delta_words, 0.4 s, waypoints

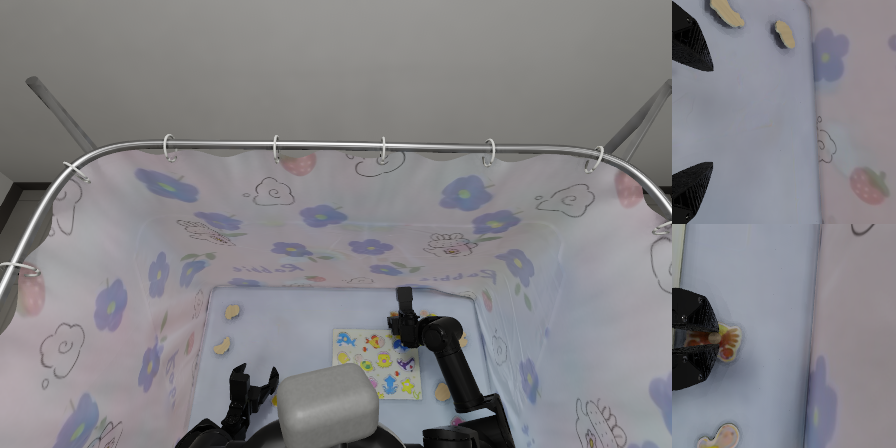R 211 1320 343, -2 92 39, 100 0 7, 11. L -252 1256 177, 9 64 76, 99 0 -12, 88. Camera 1343, 0 87 49, 100 0 0

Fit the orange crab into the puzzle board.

R left 9 up 24 near 11 tipnear 1 ccw 7 close 11 L right 0
